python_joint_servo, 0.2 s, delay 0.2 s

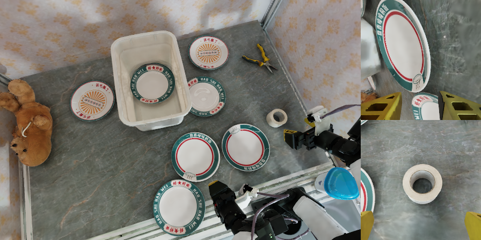R joints -52 68 36 -34 -39 -54, 234 -431 99, 69 14 -71, 18 -98 -2, 88. L joints -86 130 101 -73 -45 -13, 124 -89 73, 72 15 -68, -67 -11 -73, 35. Camera 177 13 753, 29 -9 -95, -29 -96 0
right.servo_j([-0.911, 1.182, 0.622, -0.591, -0.674, -0.934])
right.gripper.move(0.088)
left.servo_j([-1.499, 2.272, 1.771, -1.273, -0.793, -0.221])
left.gripper.move(0.035)

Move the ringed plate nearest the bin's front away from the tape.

right.servo_j([-0.838, 1.281, 0.568, -0.387, -0.643, -0.850])
right.gripper.move(0.089)
left.servo_j([-1.463, 2.291, 1.717, -1.154, -0.797, -0.168])
